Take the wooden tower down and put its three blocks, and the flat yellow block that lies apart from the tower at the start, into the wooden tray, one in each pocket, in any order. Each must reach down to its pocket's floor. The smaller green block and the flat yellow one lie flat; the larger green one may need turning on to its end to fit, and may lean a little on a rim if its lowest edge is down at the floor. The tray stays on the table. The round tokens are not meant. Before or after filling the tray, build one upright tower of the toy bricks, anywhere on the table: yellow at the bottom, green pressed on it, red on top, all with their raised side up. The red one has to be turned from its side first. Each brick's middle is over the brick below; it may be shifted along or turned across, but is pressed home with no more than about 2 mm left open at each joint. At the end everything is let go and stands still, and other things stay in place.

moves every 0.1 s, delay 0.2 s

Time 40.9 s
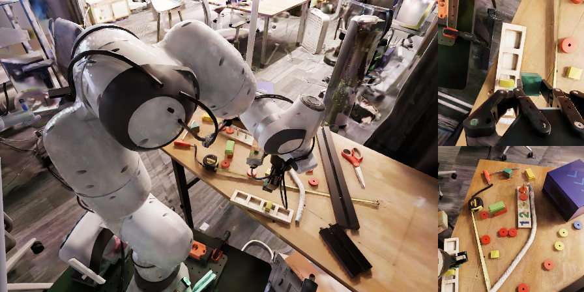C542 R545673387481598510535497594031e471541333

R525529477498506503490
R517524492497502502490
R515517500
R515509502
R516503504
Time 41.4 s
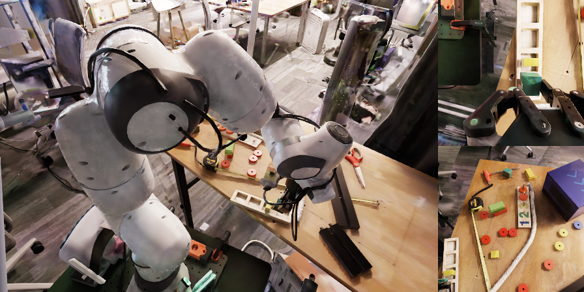C542 R549680375477597512544499590031e476542334

R515501505
R512501504
R508502502
R504502499
R502502498
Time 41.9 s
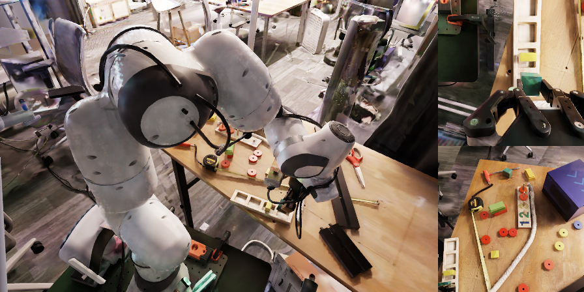C542 R553680377478597511543500590031e478543337

R500500497
R499499498
R498498499
R498498500
R498498501
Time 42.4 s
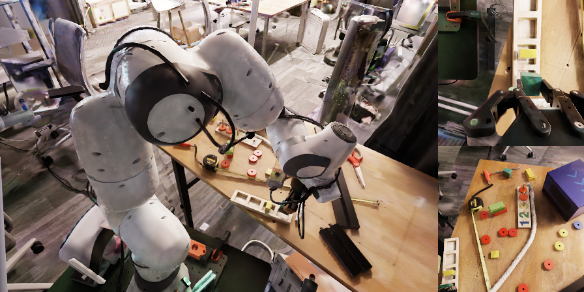C542 R554681376478597510543501590031e479543338

R498498501
R498498500
R498498500
R498498500
R497503500
R497508500
R497511500
R497514500
R498516499
R500517499
R502515498
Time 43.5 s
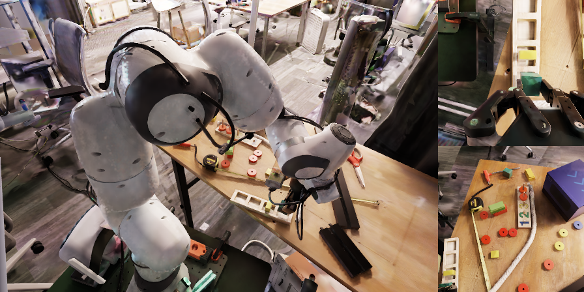C542 R553682377478597511543499590031e480544338

R503513497
R504510497
R504509497
R504509498
R504510498
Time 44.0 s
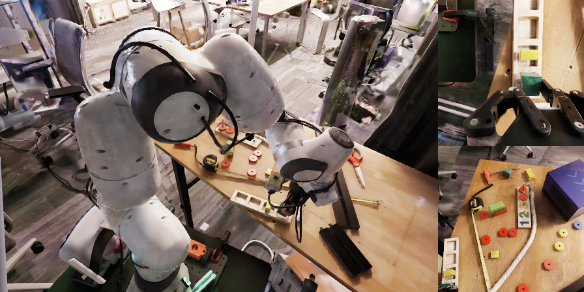C542 R553685376478597511543500590031e481544339

R503511498498499497490
R502512499496499494490
R500512499495499493490
R497511498494500492490
R497509498495500494490
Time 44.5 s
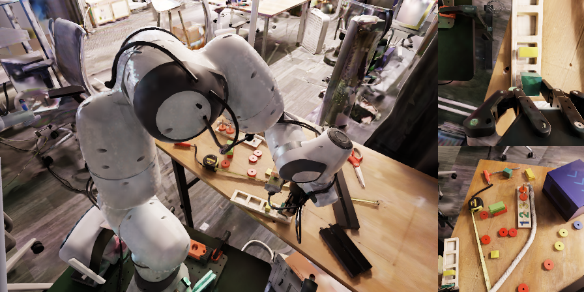C542 R554686377481598511543498590031e481544340

R496506498496500496490
R497503498497500497490
R498502497497500498490
R497501498497500498490
R497501499
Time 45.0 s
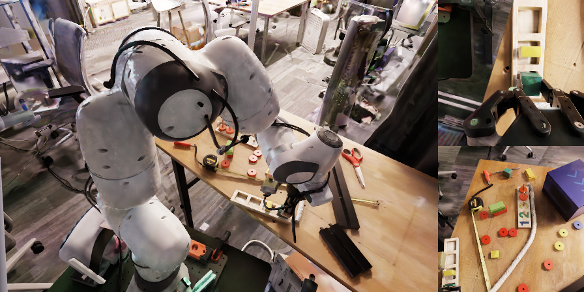C542 R554688376486599508543499591031e481544340

R497500499
R498500499
R499500498
R500499498
R501499498
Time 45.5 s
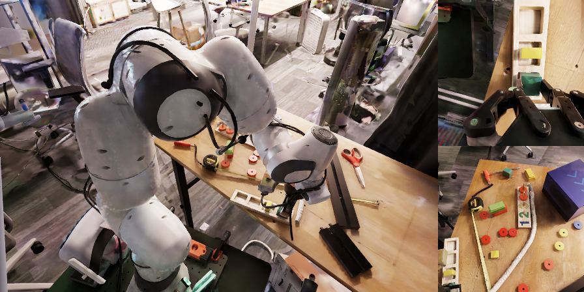C542 R553688377487599506542500591031e480544340

hold
hold
hold
hold
R500500500500500500518
R500500500500500500518
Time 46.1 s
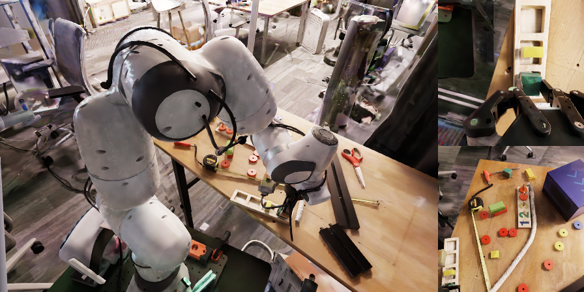C542 R553688376487599506543500590031e480544340

R500500500500500500518
R500500500500500500511
hold
hold
hold
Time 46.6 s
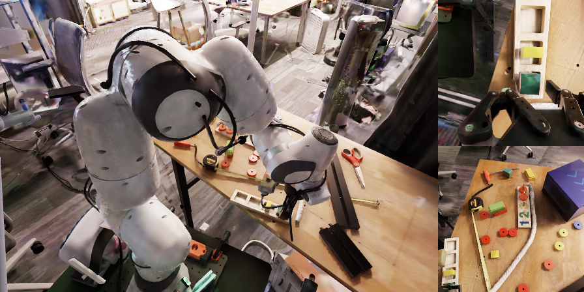C542 R553688376487599506543500590049e480544339

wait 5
R499488502
R498475504500498499500
R483468522501494496500
R468464539501491495500
R452471556501488493500
R442480564500487492500
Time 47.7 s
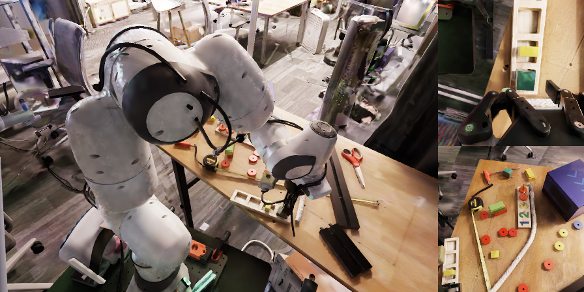C542 R553682380491599505538498592049e476543337

R440488565500486491500
R443494564501486490500
R446496563501486490500
R448497563501487490500
R450497564500487490500
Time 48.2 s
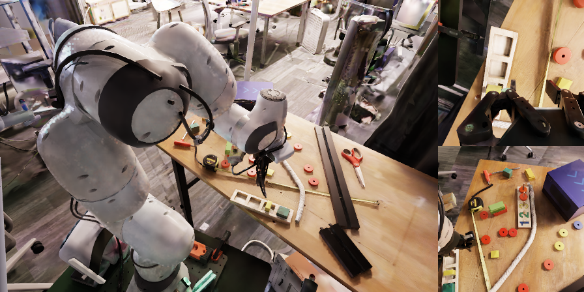C542 R532676405502600505520495598049e467541333

R451497565500487490500
R451498567500486490500
R453499570500486491500
R454501574500486491500
R454503576499487491500
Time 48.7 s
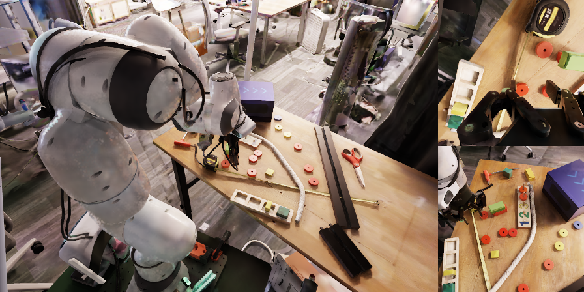C542 R512673428515599507500493600049e463541337

R454504578499487492500
R452506578498487492500
R452506577497487492500
R452506577497487491500
R452506578497487491500
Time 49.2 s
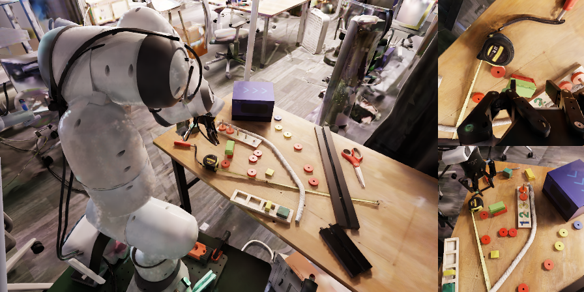C542 R494670453526596513480492598049e463543348

R451506578497488491500
R453511576496488491500
R454515573496489492500
R466525557496492494500
R478533542497495496500
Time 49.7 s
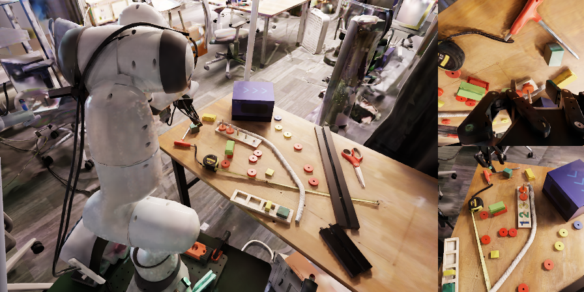C542 R475668478536592519462496592049e463548364

R490530526497498498500
R498523516497500499500
R500514511
R500508508
R500507506
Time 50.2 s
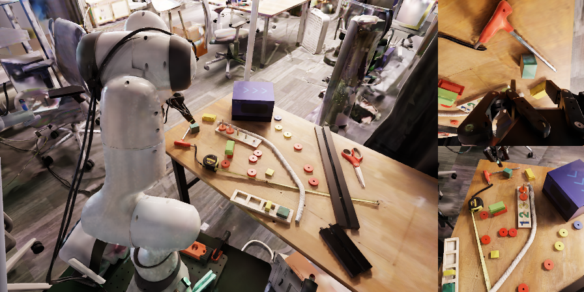C542 R470675487537591520457498590049e463554375

R500508505
R499508504
R498507503
R498505502
R498502501
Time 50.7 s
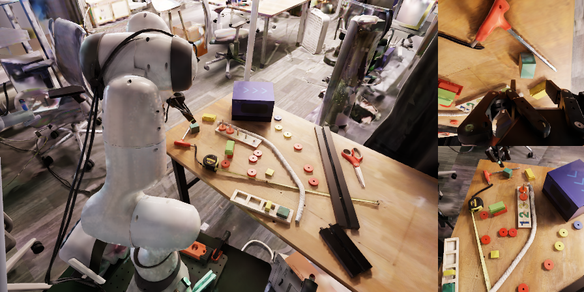C542 R470676488538591518458499591049e463555376

hold
R499498499
R499498498
R500498498
R500498497
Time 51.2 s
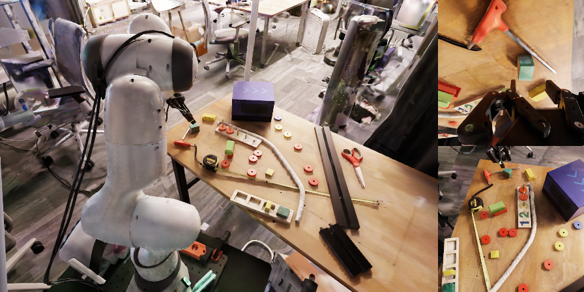C542 R470677489538591518458500591049e463557378

R500498497
R500498497
R501498497
R501498497
R501506497502501495500
R502514497505502489500
R501520498506502487500
R499525499506501488500
R500525500505501491500
R503520502504501493500
R504517503503501495500
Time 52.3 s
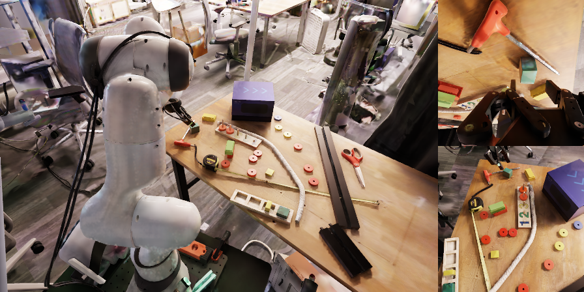C542 R469681488549585521460500591049e461558380

R504515503502500497500
R503514504502500498500
R502515505
R501515505
R500513506
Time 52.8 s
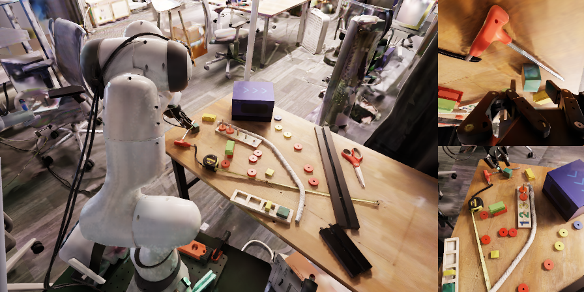C542 R470685487551583521461501592049e460560382

R500511506
R500509507
R500507508502498499500
R500507508502498499500
R500507508
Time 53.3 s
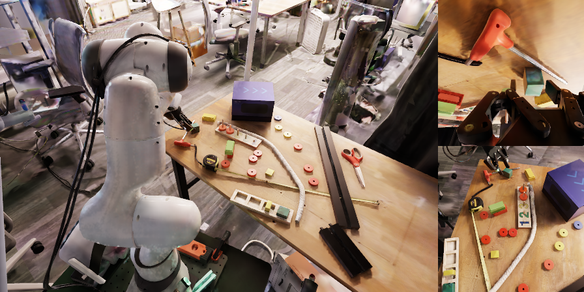C542 R470686486552583521461501592049e459560383

R499507507
R498506506
R498504505
R499501503
hold
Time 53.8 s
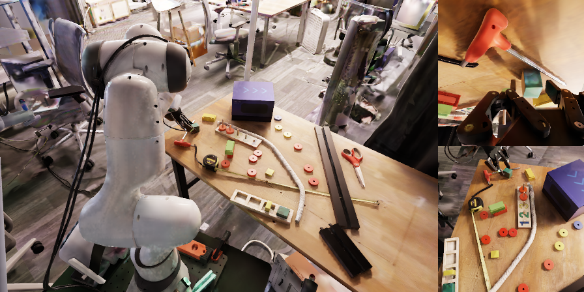C542 R470688488553582523460500592049e459561384

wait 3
R500499498
hold
R500499498
R500499498
R500499498
R500499498
R500499498500500500460
R500499498500500500460
